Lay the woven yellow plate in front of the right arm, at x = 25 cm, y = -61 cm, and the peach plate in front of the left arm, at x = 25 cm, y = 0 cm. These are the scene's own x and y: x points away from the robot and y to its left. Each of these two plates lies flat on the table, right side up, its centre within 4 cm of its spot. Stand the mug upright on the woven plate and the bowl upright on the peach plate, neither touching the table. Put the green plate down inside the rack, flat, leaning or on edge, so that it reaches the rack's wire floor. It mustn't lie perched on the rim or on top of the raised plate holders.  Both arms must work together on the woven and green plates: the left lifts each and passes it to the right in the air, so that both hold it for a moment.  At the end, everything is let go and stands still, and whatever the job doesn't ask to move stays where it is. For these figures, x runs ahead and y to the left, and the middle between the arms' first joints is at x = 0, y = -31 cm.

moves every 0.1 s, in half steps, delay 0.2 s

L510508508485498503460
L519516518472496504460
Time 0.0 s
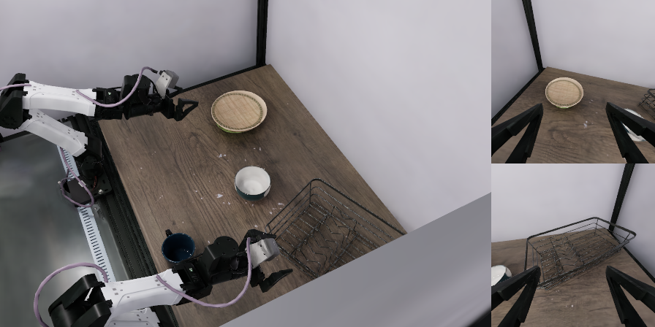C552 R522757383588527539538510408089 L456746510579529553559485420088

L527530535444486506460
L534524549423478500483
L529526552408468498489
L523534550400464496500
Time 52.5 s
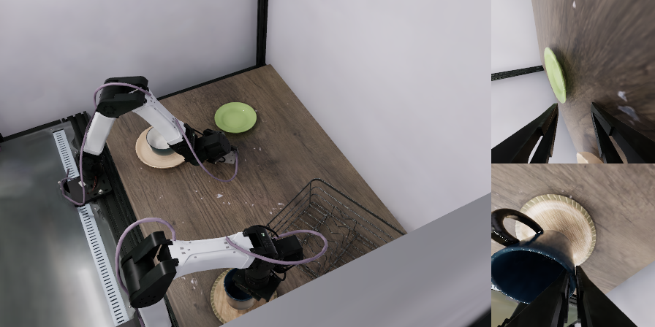C552 R506782366498600499584501445007 L478799513532551580476586455045

R504488499 L508484502506498494500
R506488501 L503494501
R504490502
R504490502 L498504497
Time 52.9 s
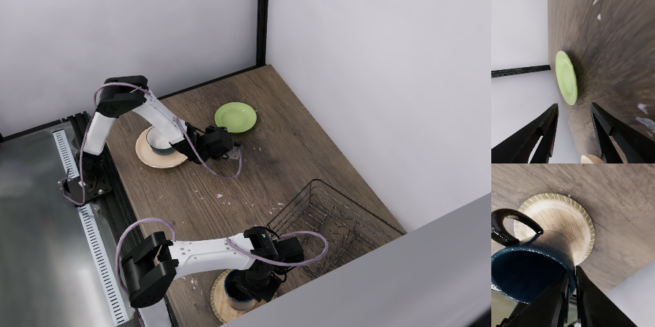C552 R506782365498600499584501446007 L481795514533546582482589458045

R500494500 L498504497
R497496499 L498506497
L498504497
L498504497
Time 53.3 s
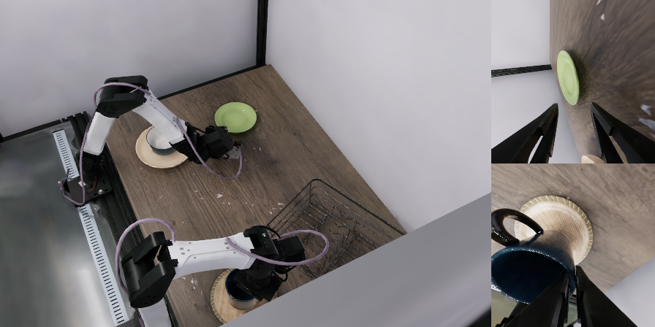C552 R507781365498600499584501446007 L481795514533546583483589458045

L498504497
L497504499
L497504499
L497504499
L499504498
L497504499
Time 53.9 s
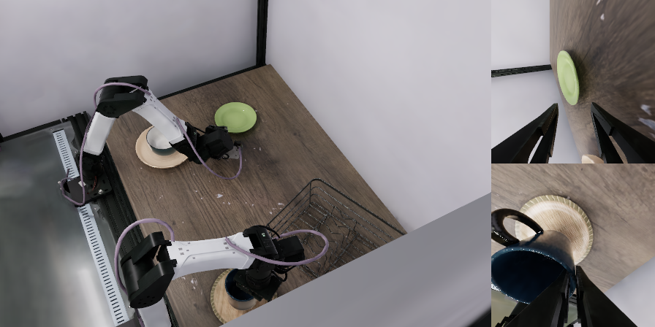C552 R506781365499600499584501446007 L481795514533546583482589458045

L497504499
L497504499
L499504498
R500522500 L505510518
R500540500 L512516540
R500550500 L518520560
R497558499 L523520578
R500544500 L525510572
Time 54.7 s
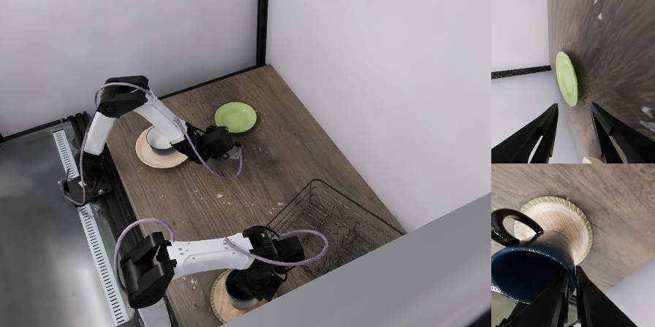C552 R507782366500600500584500446007 L481796516533546582480589458045

R501534502 L533500557497502492500
R501526502 L540490543499504491500
R497526499 L540488539499504491500
R494526499499500506526 L531488530501502490500
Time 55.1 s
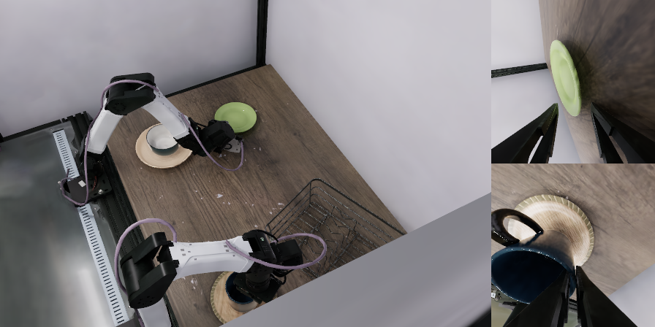C552 R507785366501600500584499446007 L482800527531548582479588457045

R493526497497500507526 L523488521499502491500
R493524497497500507522 L519488514499500491500
R493522497497500507500 L519488511500500493500
R494516499 L517488511500500493500
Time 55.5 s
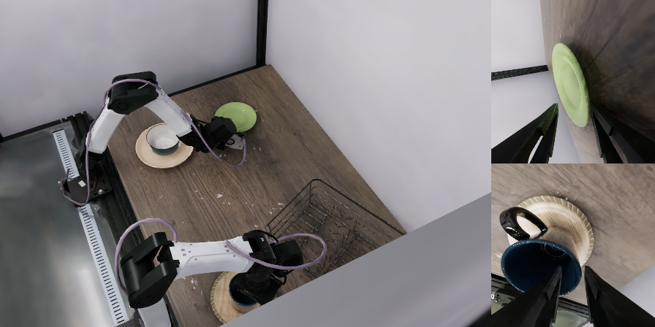C552 R507786366500600500584500446031 L484800529532548582478588457045

R499506498 L517490511500500493500
L514490510500500493500
L510492508500498493500
L505494504
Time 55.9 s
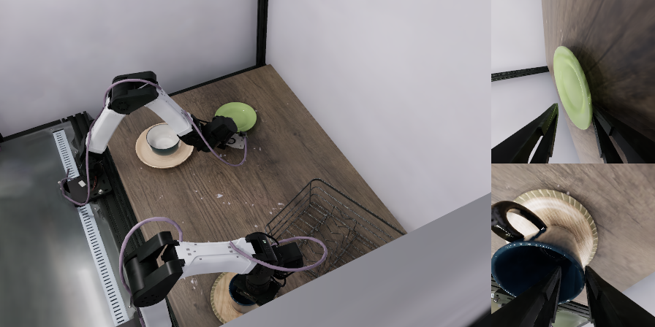C552 R506788365498600499584501446031 L485800530533547582480588457045

R507458503501500494500 L503496501501500497460
R513418506503500491500 L500498500502500499460
R512378511507496488500 L500482500501500497471
R507350514508494487500 L498468501501500497495
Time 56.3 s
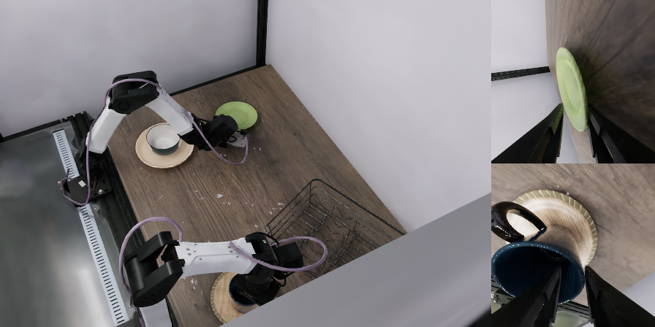C552 R506787365498600499584501446031 L486799530533547582481588457006

R500368533514482481525 L497468499501500497495
R494400549517468479525 L497466499501500497495
R504446583525446465516 L498464501
R521468613530428451500 L498462501
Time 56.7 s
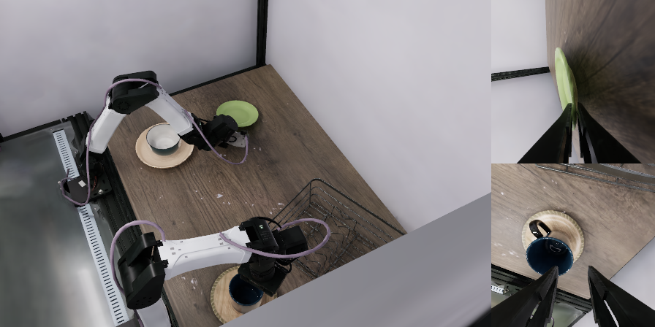C552 R510769369508600505585496448055 L486799530533547582481588457006

R539458640538416430500 L500446500
R548444655544410417500 L501430502
R547412663548410404500 L503398498499502496496
R539388666549410396500 L506372494499506496496
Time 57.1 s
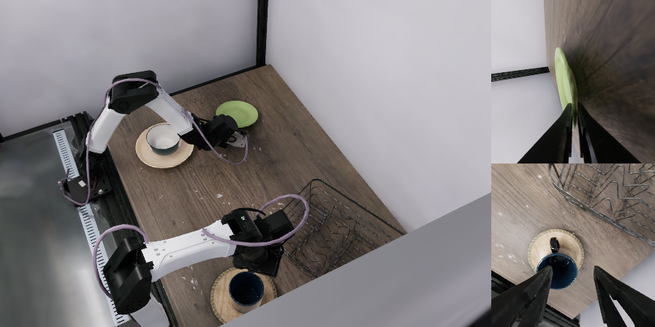C552 R511768384523595523596482479056 L486798530533548581480588456006

R513378656546412398500 L508394476491524501496
R491374647543414401500 L508428457484540508496
R467372632539416403500 L524456427479566511496
R450368621539420403500 L538468404476586511496
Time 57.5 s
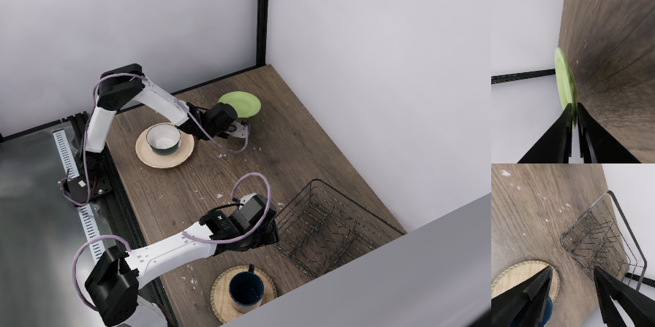C552 R512759404541574553584446511056 L489783528541549577480587456006

R429374604536422405500 L539464381480600506496
R414378592535426408500 L538452365482610502496
R408400572530432418500 L528436353488614493496
R409416555527440428500 L521424345493616486496
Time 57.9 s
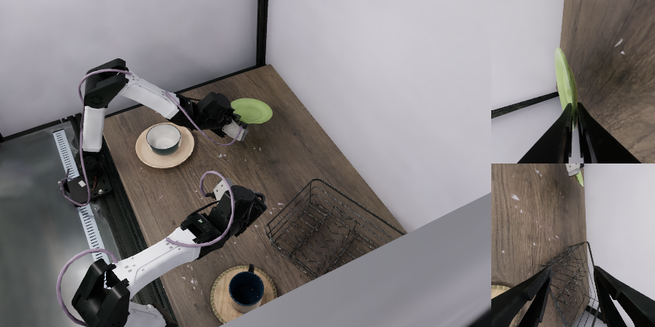C552 R502749419539551577550418528056 L495779515564558550459581459006

R440454547516456444500 L503416340499618479496
R469484544506472458500 L489410337502618475496
R498490552505484471500 L472404339505616468496
R513492556506492480500 L455402340506614462496
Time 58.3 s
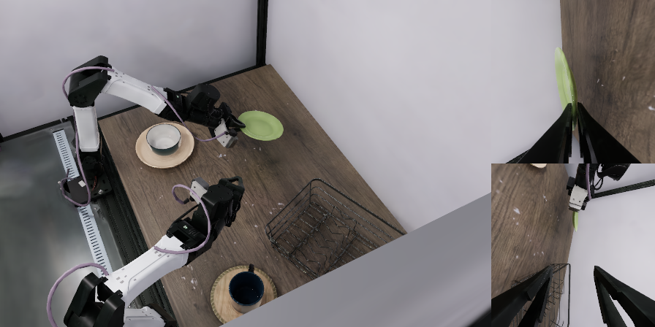C552 R491745426529538588520408533056 L498769496583555509448583480006

R514484543509496485500 L452408357508604461496
R510464529512500485500 L453416373506594462496
R508446519516500485500 L455434398505576468496
R505444516515500486500 L454448418504562473496
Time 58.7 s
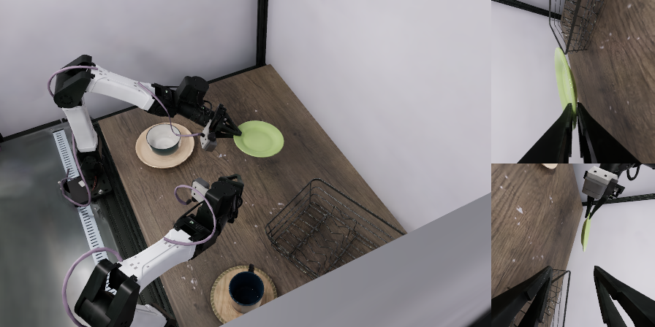C552 R492751431526541587517409537056 L494756477586541470458591505006

R504448514515500486500 L461460444501542480496
R504450514513500487500 L468468461500528486496
R505452511513500487500 L475478476499518491496
R504458509511500491500 L478486481498512494496
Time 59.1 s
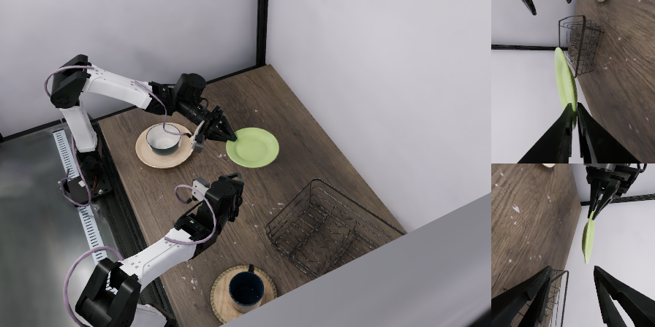C552 R492749432527538588515408536056 L491751469581535453468594515006

R503470505508500495500 L480486484498510494496
R501484502 L481488486499508496496
R499494498 L482488488499506496496
L487494492
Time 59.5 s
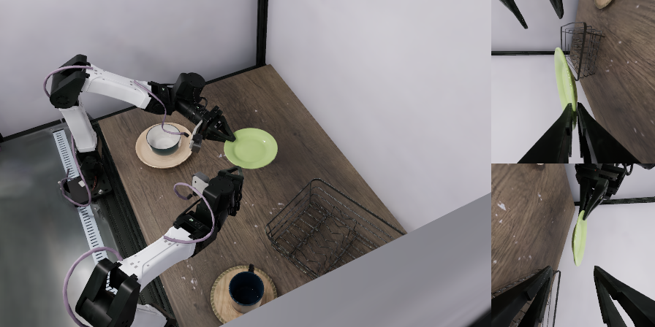C552 R493744433528533590511406531056 L490750468580533450471594516006

L492502495
R499504498 L499506498
R499506498 L500508500
R499506498 L503504501
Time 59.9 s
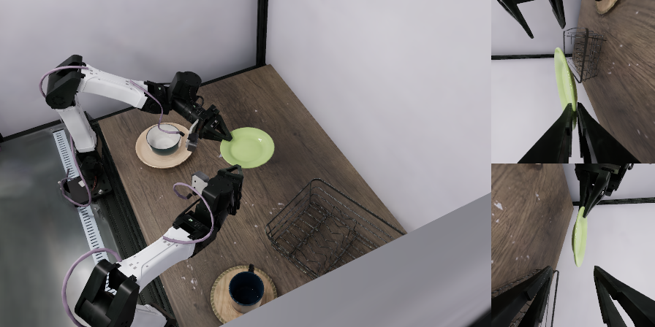C552 R493743433528532590510405530056 L488749467579532448473595516006

R499506498 L503504501
R499506498 L503504501
R499506498 L503504501
R499506498 L503504501
R499506498 L503504501
R500506500 L503504501
R500506500
R499506498
R500506500
R500506500
R500504500
R500504500
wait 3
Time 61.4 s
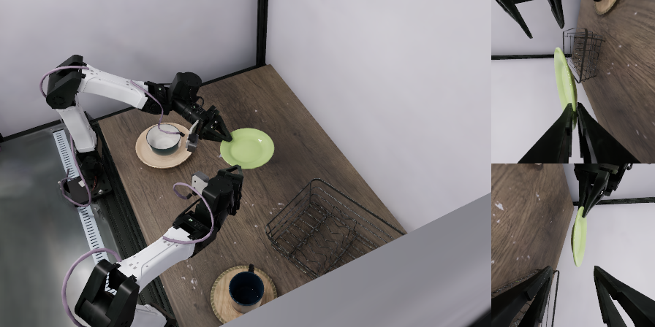C552 R493744433528532590511405531056 L488749467579532448472595516006

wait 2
R504508521498500497500
R507512541497500492500
R510518563496500491500
R515510574501502487500
R519490566506502487500
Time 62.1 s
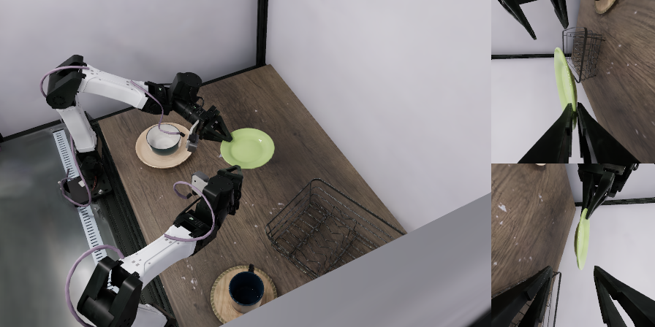C552 R492748437527537589512407535056 L489750467580532449472595516006

R523478554510502486500
R520470535510502486500
R517470522510502489500
R509474513508500490500
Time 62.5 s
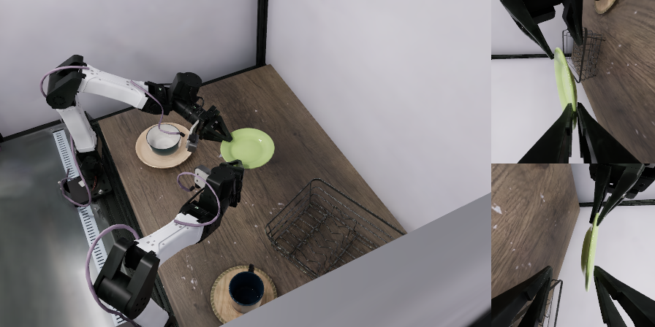C552 R494751444528537589510407536056 L489750467580532449472595516006

R506474513508500490500
R506476513506500491460
R506478513506500491460
R507480510505500492460
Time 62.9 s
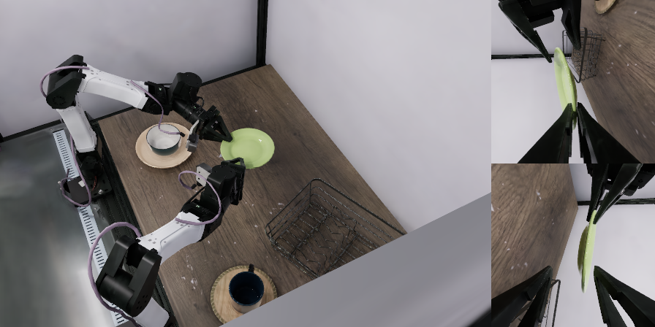C552 R494750445529536589510407534043 L489750467580532449472595516006

R504490507503500493483
R501498502501500497491
R501500502501500497495
R501500502500500500495
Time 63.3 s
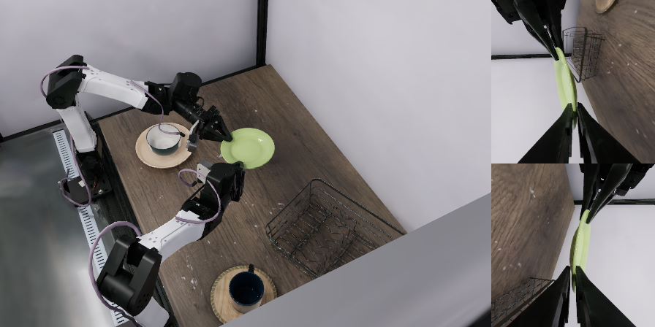C552 R495748446530533590507406532006 L489749468580532449473595517006

R500500500500500500495
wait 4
L497500499497500502540
L497500499498500501540
L499500498498502501533
hold
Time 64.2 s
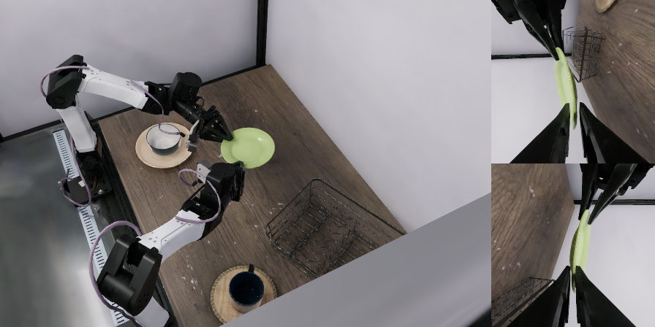C552 R495748446530533589507406533006 L489749468580532449472595516043

hold
hold
hold
L483498511499500503500
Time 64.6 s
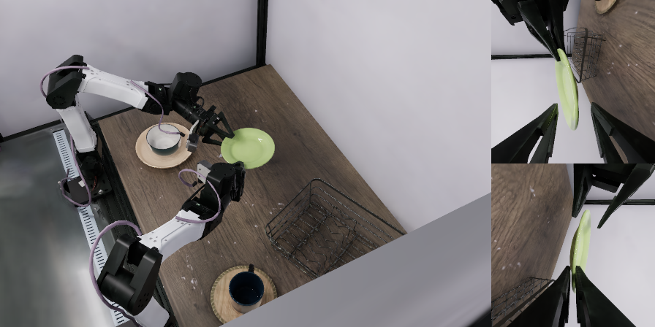C552 R495748446530533589507406533006 L489749467579532448472595516045

L465496523499500506500
L433480544
L403460561
R513502494499512510495 L397446558502500499500
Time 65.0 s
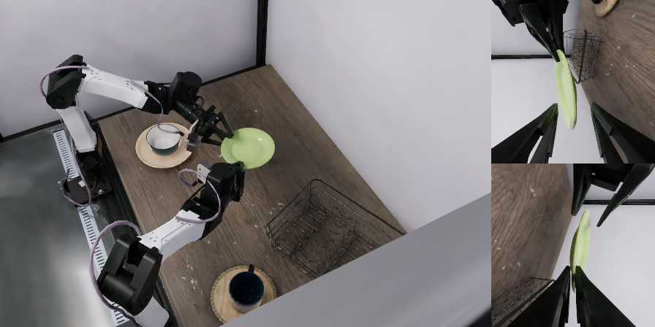C552 R495748446530533589507406533006 L486749470579533448470594514045

R527504490497524521495 L401448546503504501500
R552500478501548538495 L421474525502506506500
R575496468501570549495 L440490515499508510500
R584500457505588559495 L460494505500506507500
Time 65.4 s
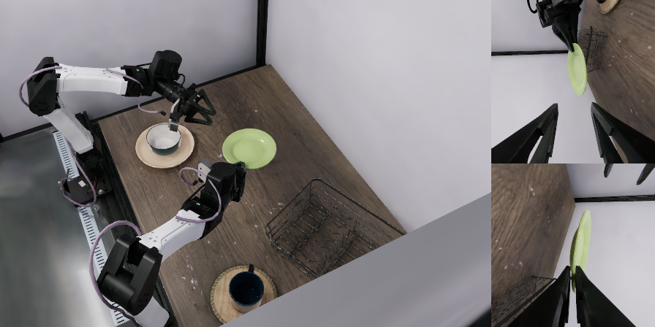C552 R497747445535535587514406532006 L474737480582530450474595515045

R587510446507598565495 L476494499
R572532441505602571495 L483496497
R556548440505602573495 L487496499
R533560438502602573495 L490494499
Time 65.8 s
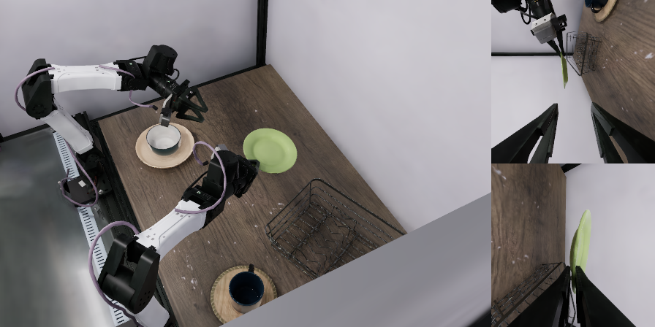C552 R509742441557541571547413514006 L470737480579532448471595514045

R515564435499602572495 L491492501
R504562433497594562495 L492492503
R496556431495586551495 L495494503
R509564437492568536495
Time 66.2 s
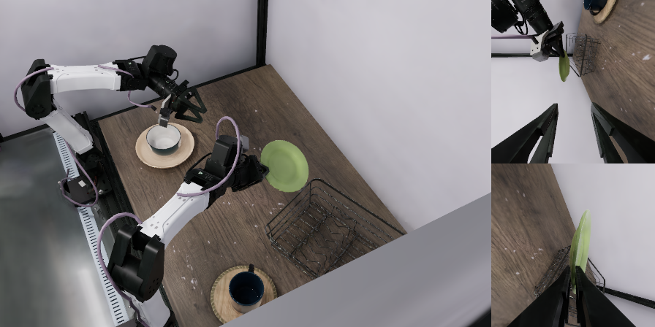C552 R513745438566557550570429488006 L469737480579532448471595515045

R524570446489552524495
R535574455488534515495
R538570463487522509495
R535548465489516505495
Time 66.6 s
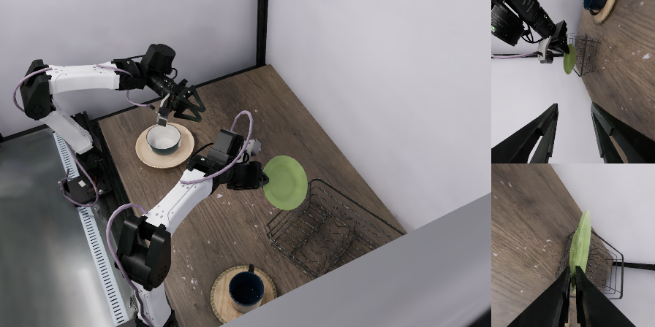C552 R513753433565569530576443467006 L469736480579532448472595516045

R524534470491512501495
R514528477491508501495
R509528480491508501495
R509528480491508501495
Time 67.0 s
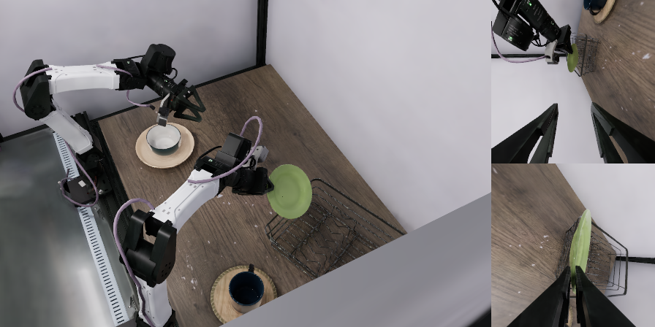C552 R516755432566571527575444465006 L469736480579532448472595516045

R509528480491508501495
R509528480491506501495
R507522481494506502495
R506512487496504501495
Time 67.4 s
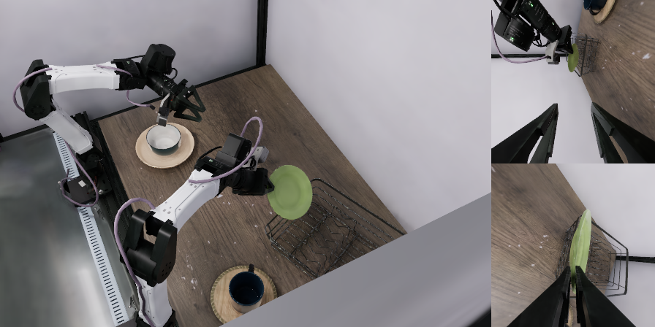C552 R517757431566571525575443465006 L469736480579532448472595516045

R503502493
hold
hold
hold
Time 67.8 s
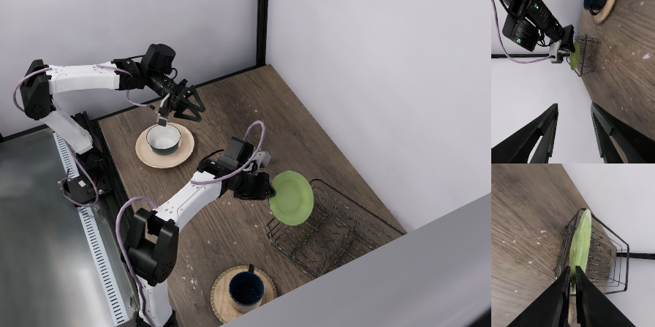C552 R518759429566572522574443464006 L469736480579532448472595516045

hold
R511500502505506511495
R525500505510512522495
R540512503511518536495
R547518503516522547495
R532524501513518546495
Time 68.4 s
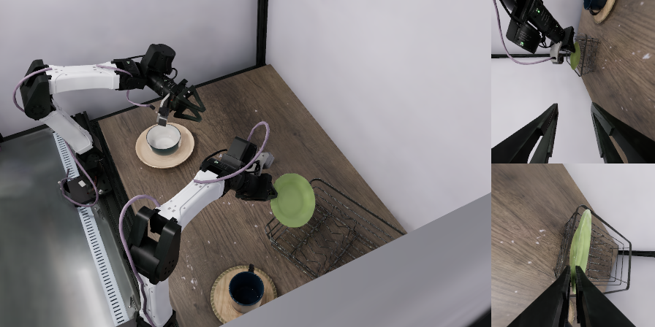C552 R522761429563575519575447459006 L469736480579532448472595516045

R514528500511514546495
R498526504506510539495
R493524504501508535495
R492528503499506532495
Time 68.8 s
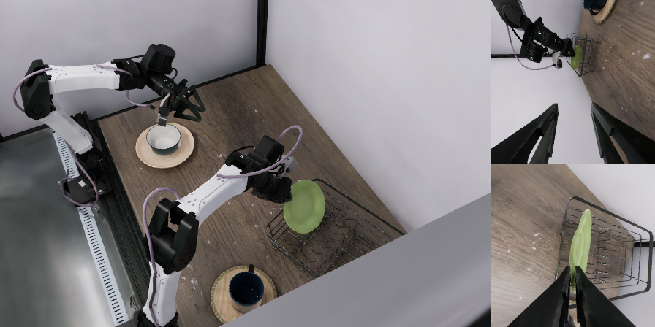C552 R529765428551584516577463448006 L469736480579532448472595516045

R493532500497504528495
R493530497496504527495
R494522499498506525495
R494506502500504519495
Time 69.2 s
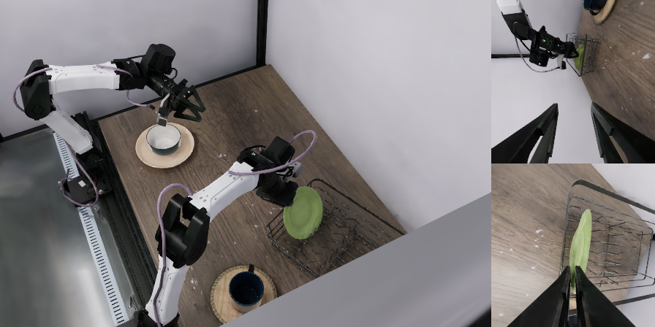C552 R530771427542590511579470446006 L469736480579532448472595516045

R491496501502502513495
R489494498502500511517
R489496498502500511517
R489496498502498511515
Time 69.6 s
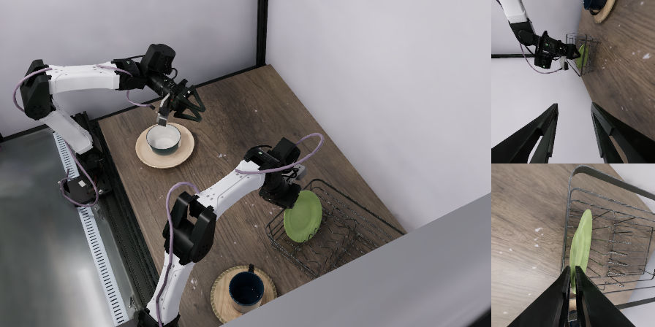C552 R531773428539592510578473444006 L469736480579532448472595516045

R490494499501498509500
R491496501503498508500
R492498503
R483466504503498501500
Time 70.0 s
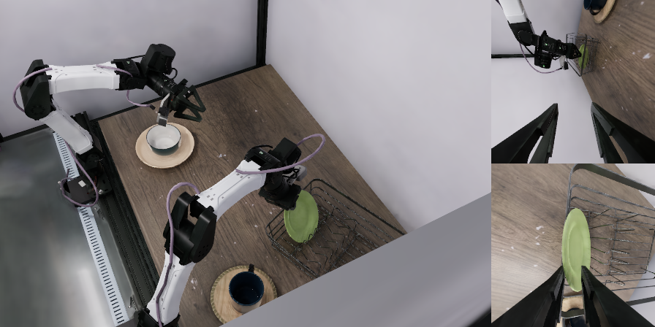C552 R530772427536593510579475444021 L469736480579532448472595516045

R475430502504496495500
R481418500502498496519
R484416498500500500519
R487416494500500500512
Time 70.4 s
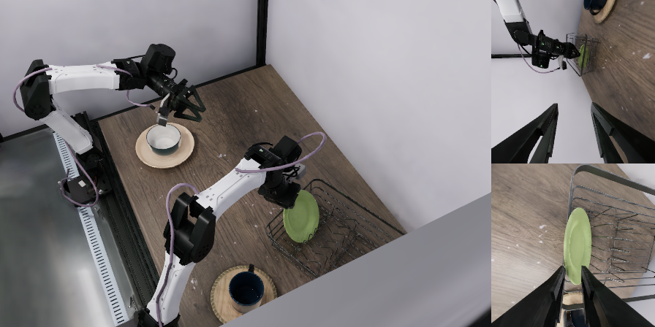C552 R529768427534593511580477444027 L469736480579532448472595516045

R483432492
R479476490492498505500
R478504493490498507500
R483514497492498505500
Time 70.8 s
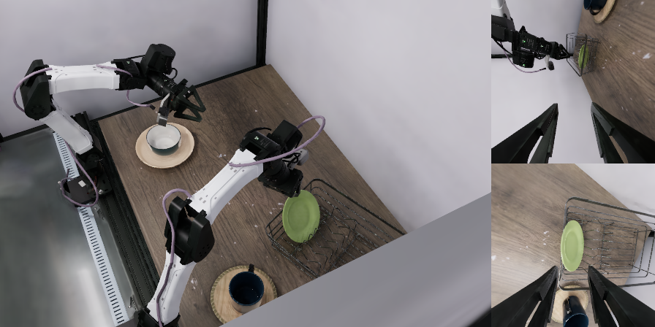C552 R529753427537592514579477443039 L469736480579532448472595516045

R487512502495498503500
R491506504
R493504507
R494504506
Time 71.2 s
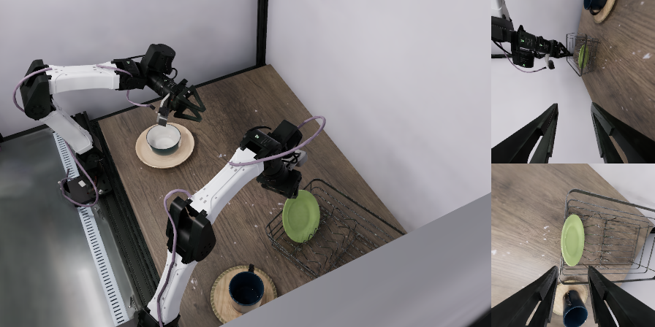C552 R528755426535593511579477443039 L469736480579532448472595516045

R496504505
R498504504
hold
hold
hold
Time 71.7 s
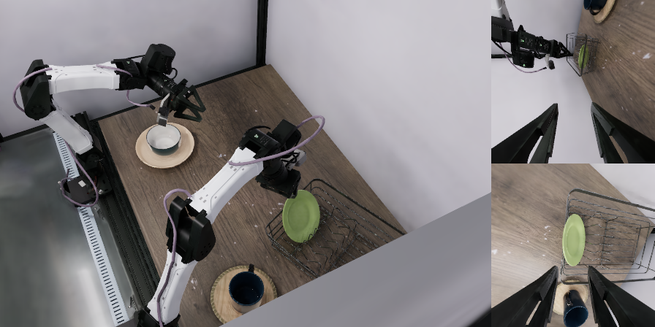C552 R527755427534593511580477444039 L469736480579532448472595516045

hold
hold
hold
hold
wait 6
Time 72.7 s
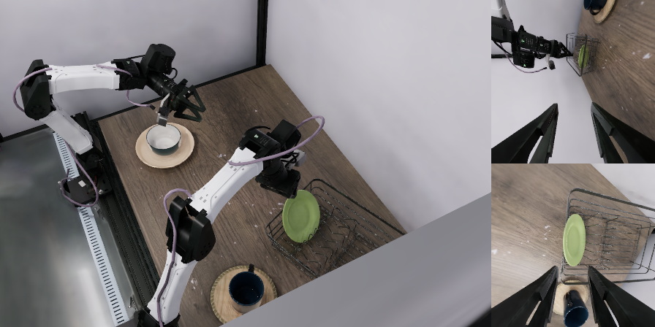C552 R527755427534593511580477444039 L469736480579532448472595516045

hold
hold
hold
hold
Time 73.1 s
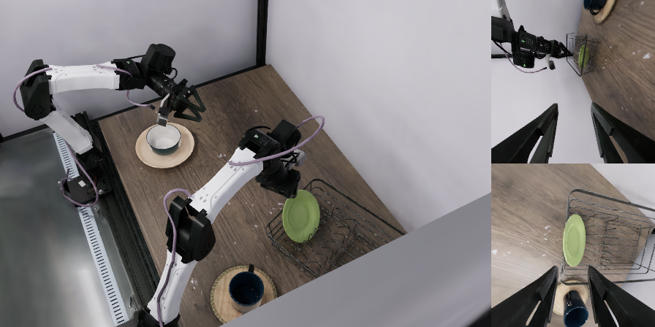C552 R527755427534593511580477444039 L469736480579532448472595516045

done
